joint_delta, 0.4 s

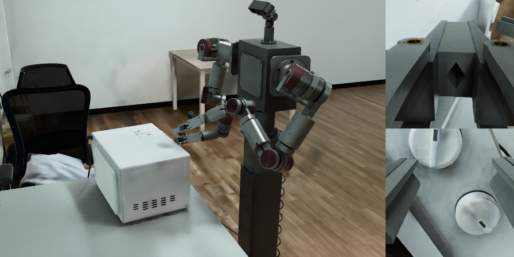R joints 97 -84 -146 -77 -88 64 137, 387 -222 154, 99 11 -1, 9 -89 -46, 49. L joints 59 92 -40 -112 -10 68 -19, 375 -15 297, 43 -76 -50, -87 -49 0, 0. Camera 941 1739 977, -32 -88 -34, -94 34 0

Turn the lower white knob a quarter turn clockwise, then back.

R504471499587456506533501
